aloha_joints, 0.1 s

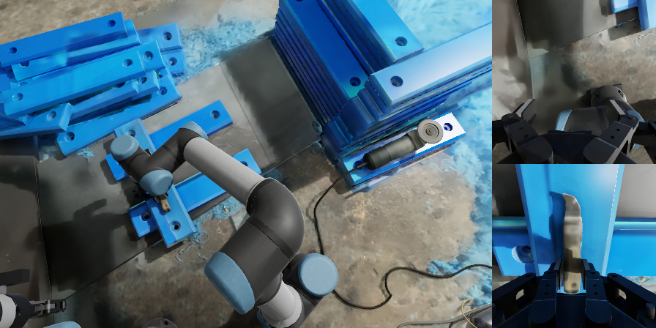R joints -156 -68 95 -102 -85 18, 432 94 99, -27 -3 -96, 11 -99 0, 22. L joints -184 -131 110 -68 -90 8, 190 393 360, -3 0 -100, -20 -98 1, 85. Camera 66 -71 1209, 30 -13 -94, -39 -92 0
[-3.205, -2.283, 1.919, -1.179, -1.571, 0.139, 1.00, -2.717, -1.181, 1.656, -1.786, -1.487, 0.307, 0.26]

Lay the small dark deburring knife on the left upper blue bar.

[-3.205, -2.283, 1.919, -1.179, -1.571, 0.139, 1.00, -2.718, -1.178, 1.659, -1.786, -1.485, 0.308, 0.07]
